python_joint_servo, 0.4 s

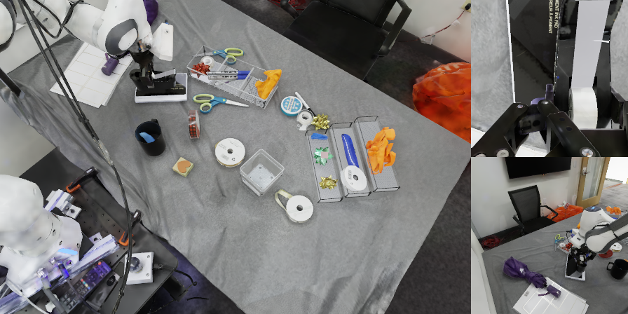R joints 34 30 -15 -117 15 146 -124, 560 203 90, 0 2 -100, -73 -68 -1, 55. Camera 166 -514 985, 35 29 -89, 64 -77 0
arm.servo_j([0.601, 0.530, -0.253, -2.036, 0.267, 2.540, -2.171])
arm.gripper.move(0.055)

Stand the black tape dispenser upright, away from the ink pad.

arm.servo_j([0.668, 0.383, -0.276, -2.272, 0.220, 2.633, -2.119])
arm.gripper.move(0.015)
